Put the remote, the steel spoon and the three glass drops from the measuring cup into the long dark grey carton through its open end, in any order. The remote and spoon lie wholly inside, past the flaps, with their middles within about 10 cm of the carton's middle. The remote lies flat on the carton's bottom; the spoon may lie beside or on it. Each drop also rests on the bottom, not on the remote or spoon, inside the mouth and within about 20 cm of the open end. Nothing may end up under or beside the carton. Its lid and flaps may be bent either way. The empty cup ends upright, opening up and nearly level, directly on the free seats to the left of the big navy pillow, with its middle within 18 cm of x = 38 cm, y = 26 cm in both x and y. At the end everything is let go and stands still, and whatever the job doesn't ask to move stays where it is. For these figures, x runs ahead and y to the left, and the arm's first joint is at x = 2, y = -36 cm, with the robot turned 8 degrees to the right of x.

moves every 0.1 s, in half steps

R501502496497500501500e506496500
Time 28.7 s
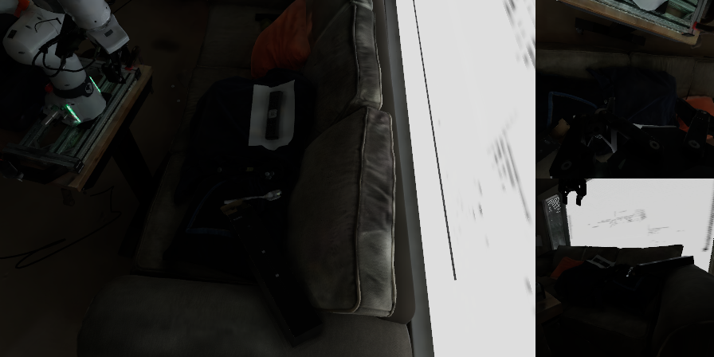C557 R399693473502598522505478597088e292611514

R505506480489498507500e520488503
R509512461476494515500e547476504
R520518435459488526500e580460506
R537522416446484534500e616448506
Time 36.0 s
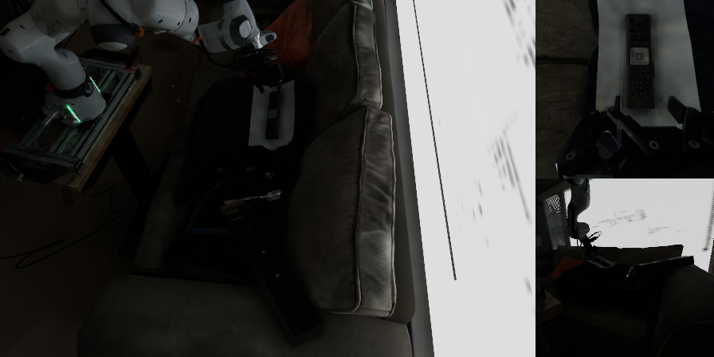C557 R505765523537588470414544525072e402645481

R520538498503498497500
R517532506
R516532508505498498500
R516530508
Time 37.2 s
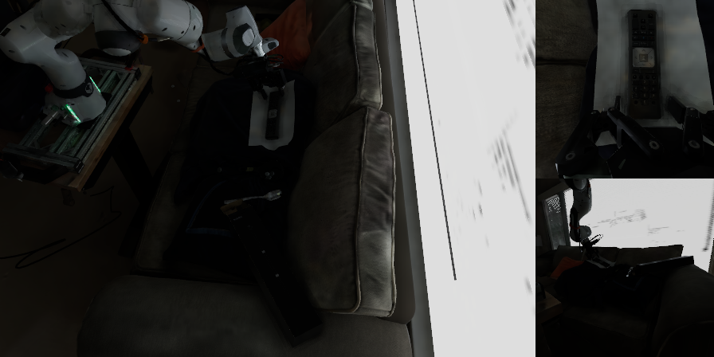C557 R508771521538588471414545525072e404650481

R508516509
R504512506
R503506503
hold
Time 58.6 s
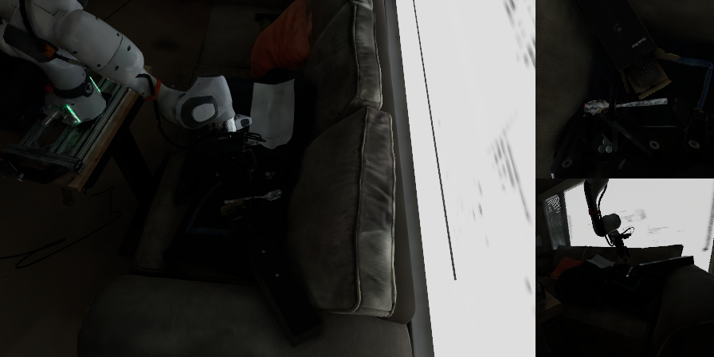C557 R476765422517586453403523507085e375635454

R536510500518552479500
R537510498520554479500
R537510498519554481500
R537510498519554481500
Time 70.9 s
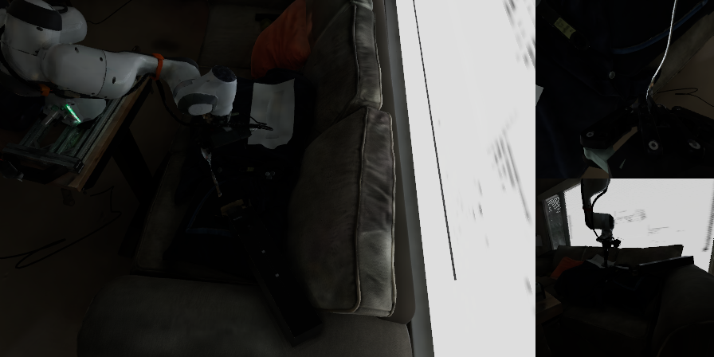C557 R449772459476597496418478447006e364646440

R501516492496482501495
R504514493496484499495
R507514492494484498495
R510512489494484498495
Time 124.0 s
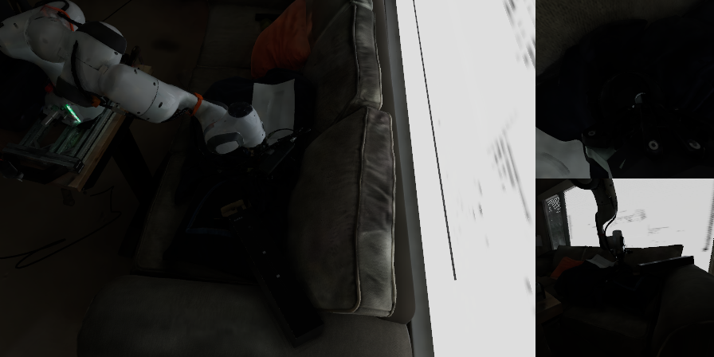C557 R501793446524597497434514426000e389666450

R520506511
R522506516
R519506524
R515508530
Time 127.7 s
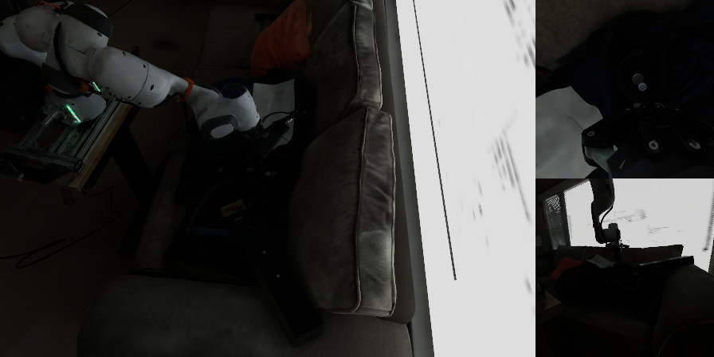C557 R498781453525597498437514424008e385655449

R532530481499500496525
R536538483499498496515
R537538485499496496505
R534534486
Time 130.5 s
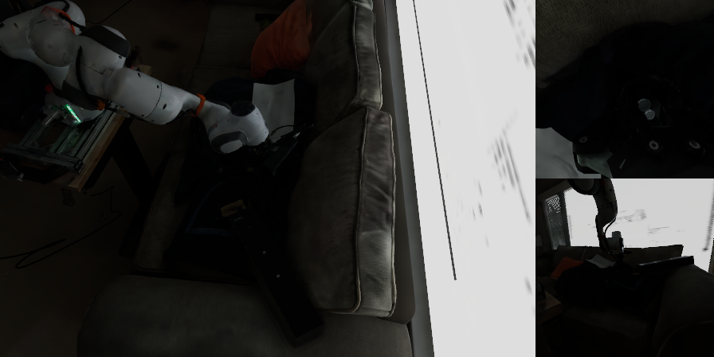C557 R506794449528596498438516423028e391669450

hold
R497502501500500500473
R497502501500500500473
R497502501500500500475
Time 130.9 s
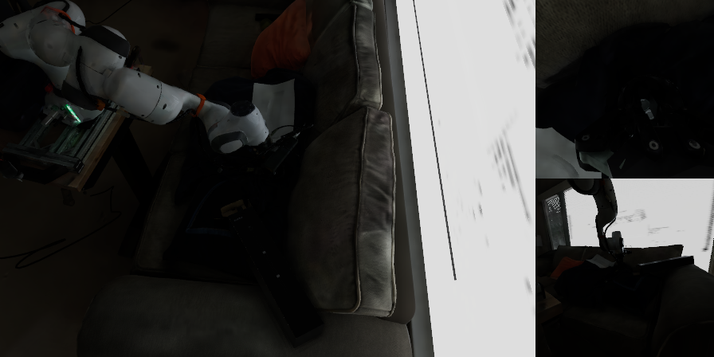C557 R506794449528596498438516423020e391669450

R497500501500500500481
R497500501500500500481
R497500501500500500481
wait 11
R492482499
R487464500
R481438500
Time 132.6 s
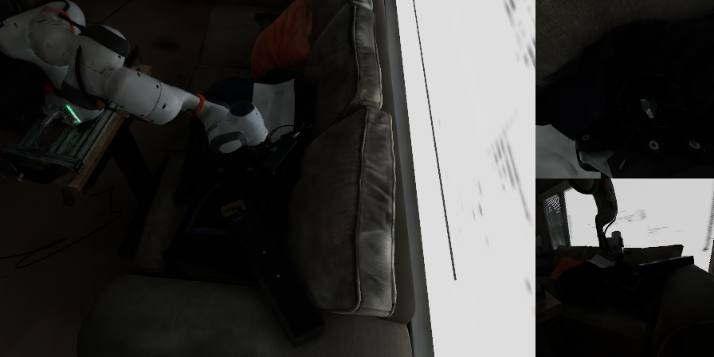C557 R505793450528596498438516423020e390668450

R480412495496502499490
R472384488490508499490
R461364484485512499490
R446380467475520506490
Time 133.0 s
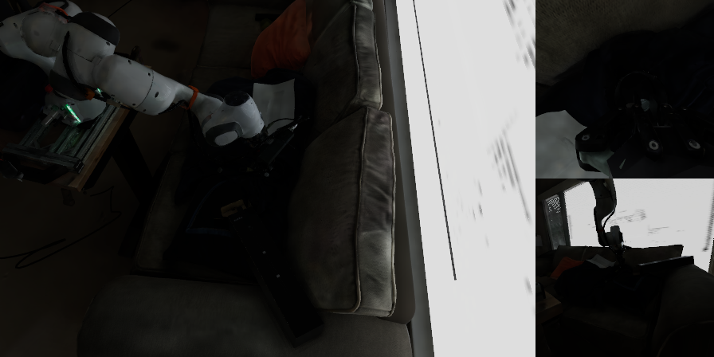C557 R503784448528596495437515424020e387660449

R430402451468526514490
R442432459472520514490
R443450451470522515490
R444460443466526518490
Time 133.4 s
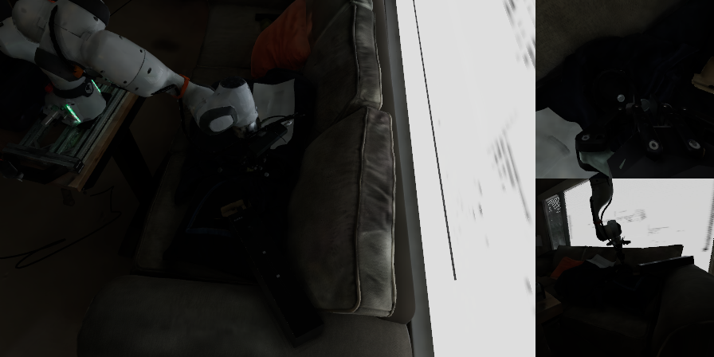C557 R492775441519596479427500431020e385647454

R439464432463528515490
R440462429458528511490
R452462441465522505490
R452466441464516494490
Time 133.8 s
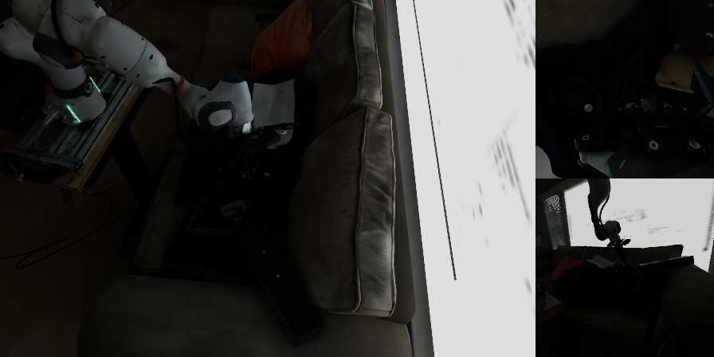C557 R483775431510592462420484442020e385642458

R449470438463512483490
R456472449470508483490
R459476454473502474490
R462478455472498465490
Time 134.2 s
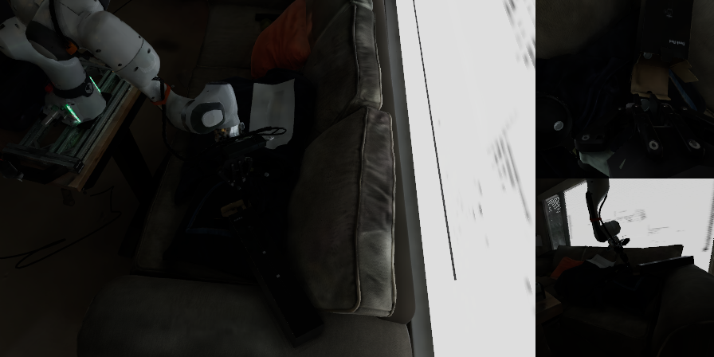C557 R475775421515583447416482448020e384638459

R462484451470496458490
R458490450471496456490
R483502445477496462490
R509512444484498471490
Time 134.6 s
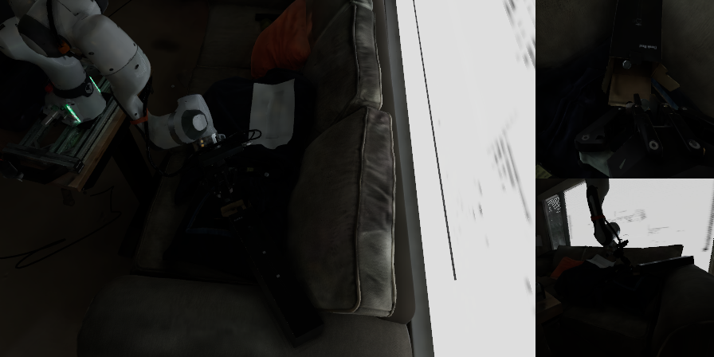C557 R466778412530572437415490448020e383637459

R531512447488500479490
R548520453493500485490
R557524456494500487490
R558524461495500490490
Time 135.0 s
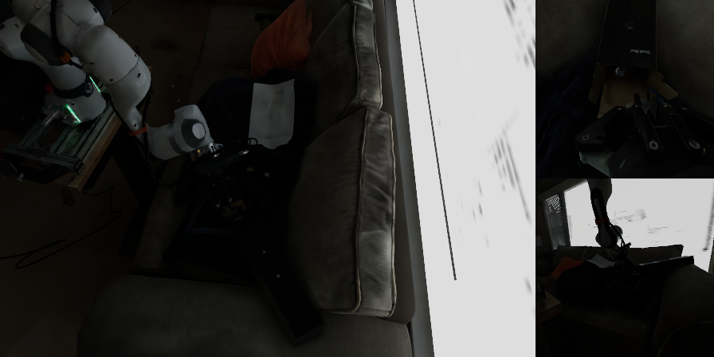C557 R466782405533568435415492448020e384641456

R557520464497500490490
R552514471497500490490
R549508474496498492490
R546504478498498493490
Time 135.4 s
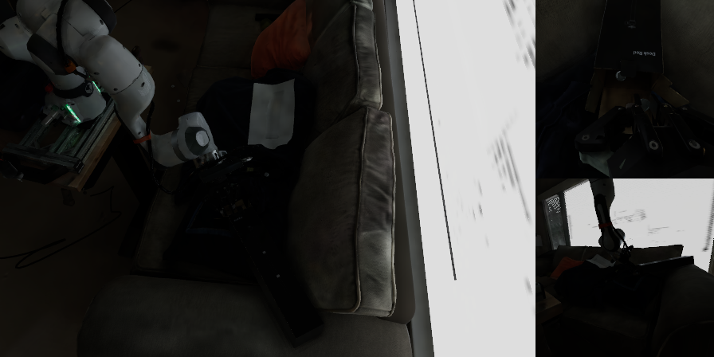C557 R469785402534568435415493449020e385646454

R544502477498498493490
R543502479498496493490
R543502481498496495490
R541502485499496496490
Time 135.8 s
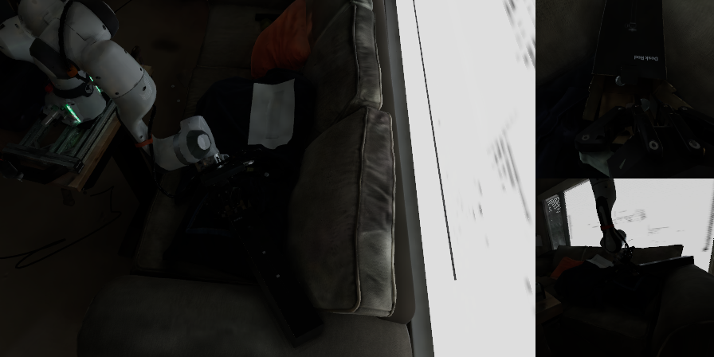C557 R471786399534567434414493449020e386649453

R538500488
R535500491
R532498494
R532498494
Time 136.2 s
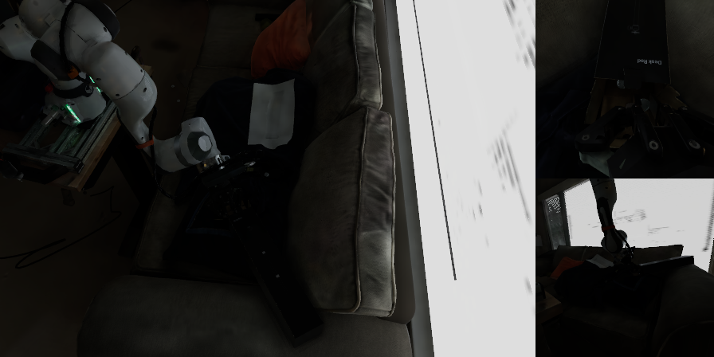C557 R472787398535567434415493449020e386650453

R529498495
R522498497
R512500502
R505500504
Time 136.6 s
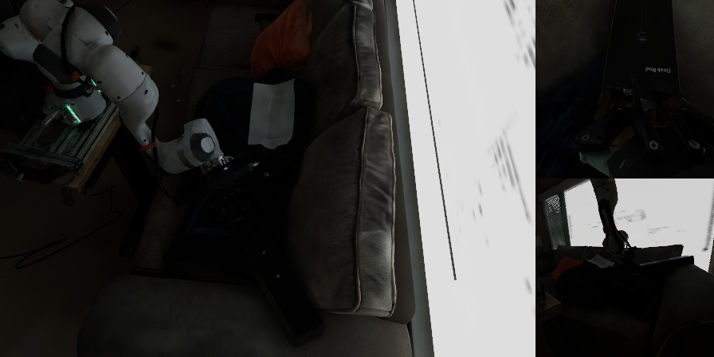C557 R475786397536566434415494448020e386651452

R501500504
R498500506
R498500506
R498500506
R496500505
R497500503
R497500503
R497500503
R497500503
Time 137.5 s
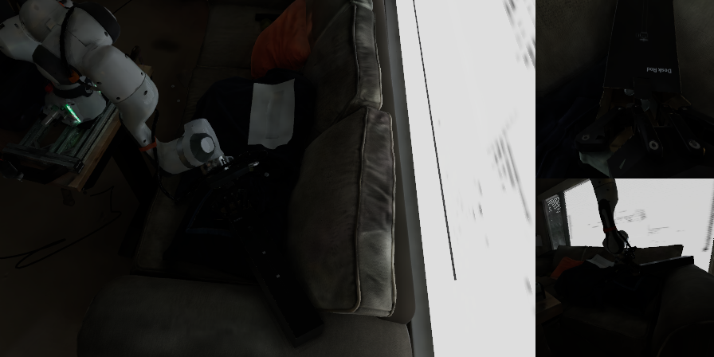C557 R476786397536566434415495448020e386652452

R497500503500500500514
R497500503500500500510
R494500504500500500510
R497496501
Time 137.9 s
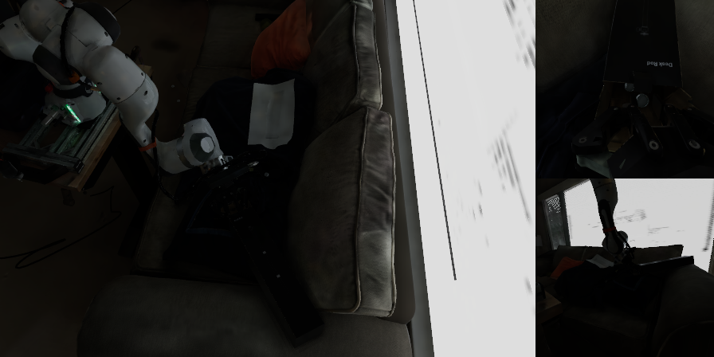C557 R475787398536567435415494447029e386652452

R497486503497502497500
R493478508495502496500
R491484514488504492500
R489486513481508487500
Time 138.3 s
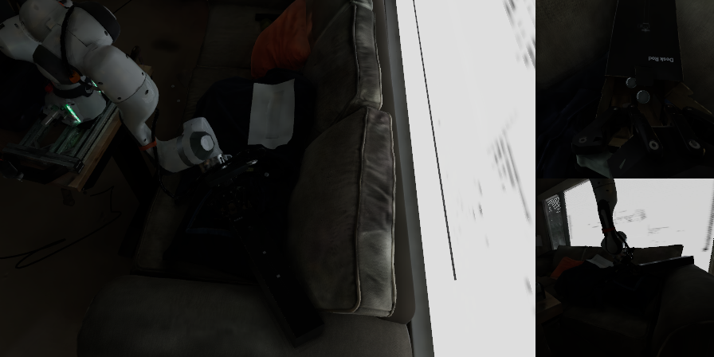C557 R474788400537565434415495447029e386651452

R489490513479508487500
R492490510484506490500
R495492509485506488500
R494496506483506488500
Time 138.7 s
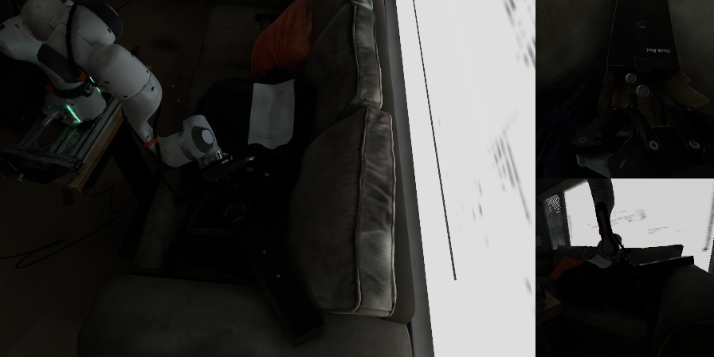C557 R473788402538558428414495450029e388652454

R494498506481508487500
R495502509481508487500
R498502506487506489500
R499502504492502493500
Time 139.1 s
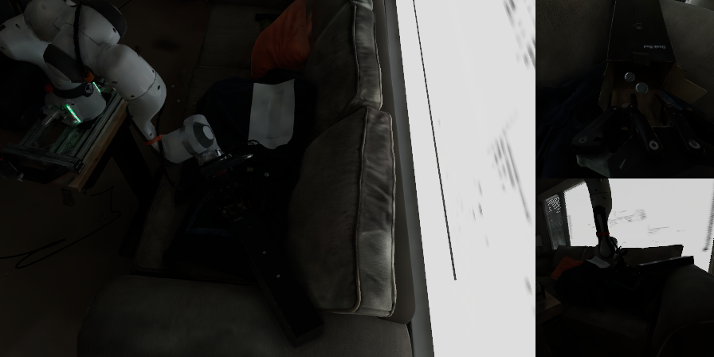C557 R473788404539551423412495452029e390653455

R498500499496502494500
R497500497
R498500495
R498500495
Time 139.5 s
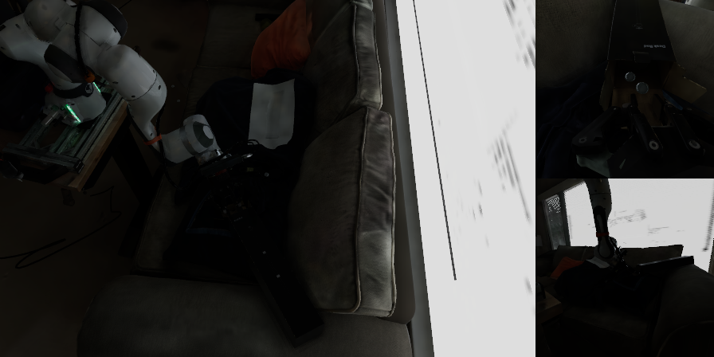C557 R473788404539550423412496453029e390653455

R498500495
R498500495
R498500495
R499500497
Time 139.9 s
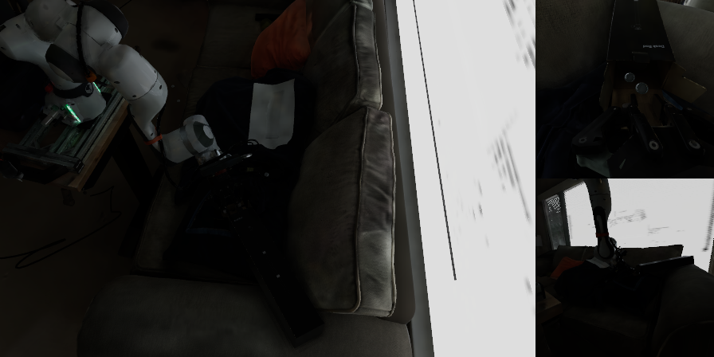C557 R473788404539549422412496453029e391653456

hold
hold
hold
hold
R504502493499500502479
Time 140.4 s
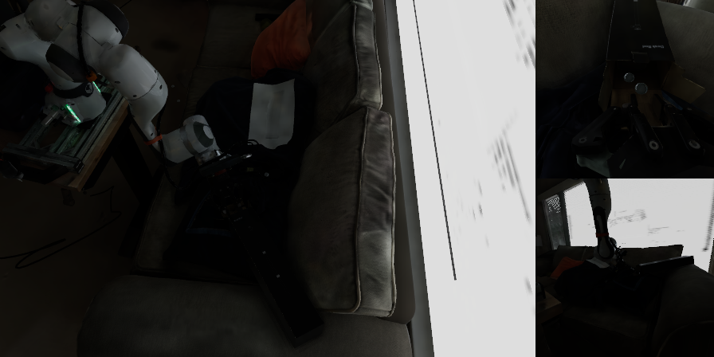C557 R472788403539548422412496453028e391653456

R509504486499498502479
R513506481499498502482
R518510479502498501492
R520508477
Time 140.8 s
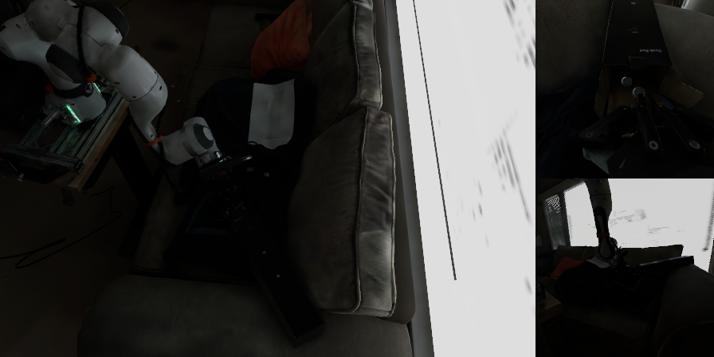C557 R473788401539547421411496454009e391654456

R522508474
R520506471
R519504470
R516506478503496503500
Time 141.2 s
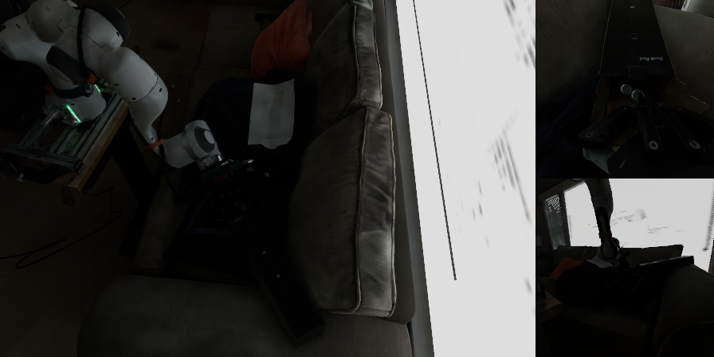C557 R474787397539547421411497454009e391655455

R513506479502496505500
R513506481502496505500
R513504479502496505500
R515496475503496503500
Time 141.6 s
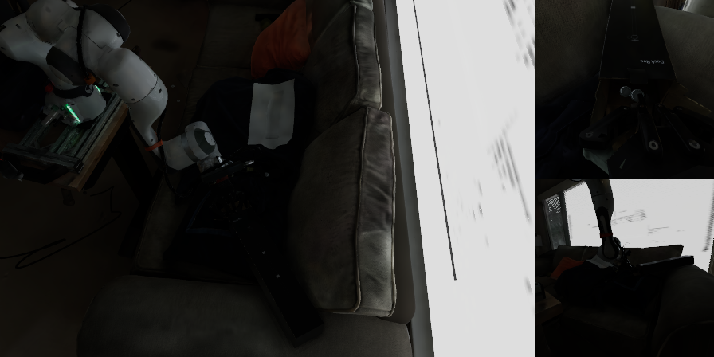C557 R475787396539547421412496454009e391655455

R514490473
R514490473
R514488473
R513488475
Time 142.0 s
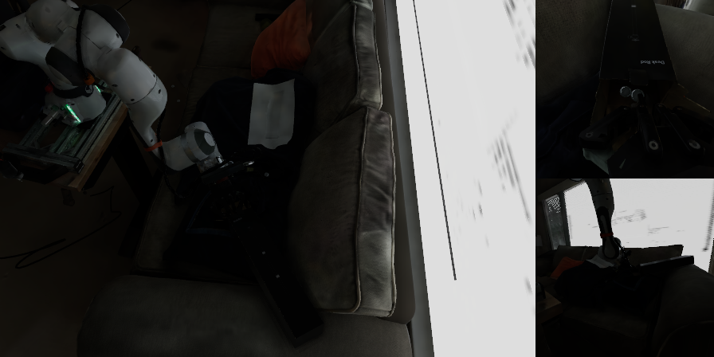C557 R475788396540548422412497453009e391655455

R513488475
R513488475
R513488475
R513488475
R513488475
R513488475
R513488475
R513488475
R513488475
R513488475
R506476489
R501464503
R487446532
R470432562
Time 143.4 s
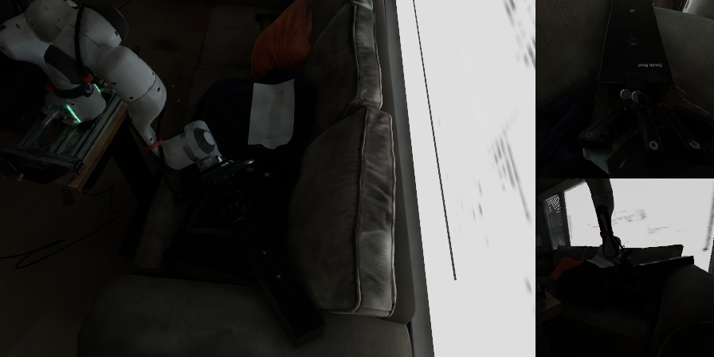C557 R475785397540548422412497453009e390653455

R463426584504498506500
R459422596508500507500
R461426588508502507500
R473432590516500516500
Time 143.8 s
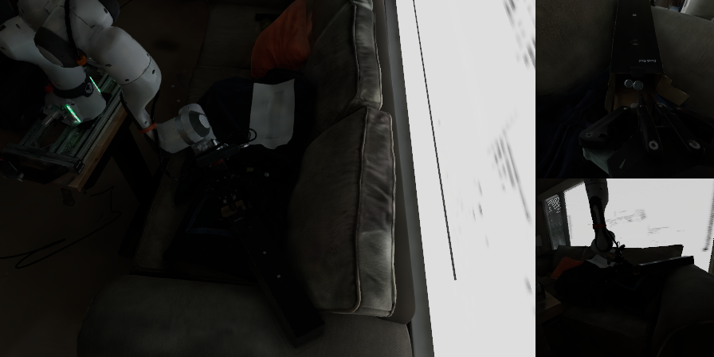C557 R471778409539552424412497453009e387643459

R483440593523498525500
R492452573521496524500
R508462564522492529500
R515476560524488536500
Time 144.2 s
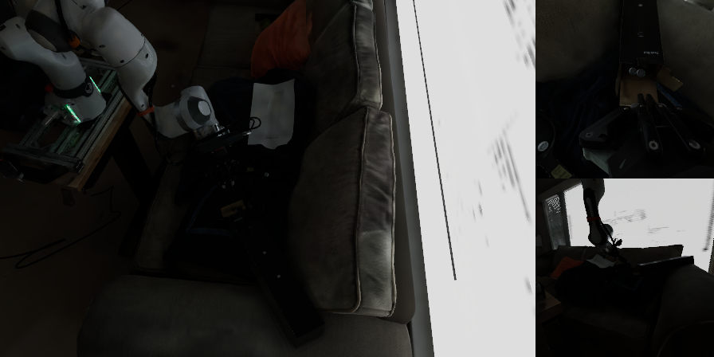C557 R469774419532564430413491452009e385635463

R526486560527486543500
R541490559527484545500
R553492556529480544500
R557496556530476542500
